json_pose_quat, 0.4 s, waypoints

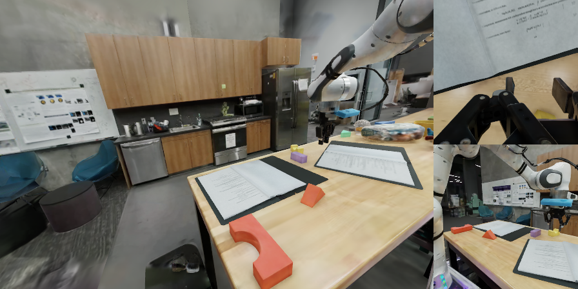R 479 -389 86, 1 4 -100, 10 99 4, 45. Camera 152 499 369, 81 -51 -30, -56 -82 -10
{"arm": {"position": [0.479, -0.389, 0.086], "rotation": [0.002, 0.049, 0.999, 0.019], "gripper": 0.045}}

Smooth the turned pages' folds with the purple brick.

{"arm": {"position": [0.540, -0.261, 0.073], "rotation": [0.000, 0.125, 0.992, 0.002]}}
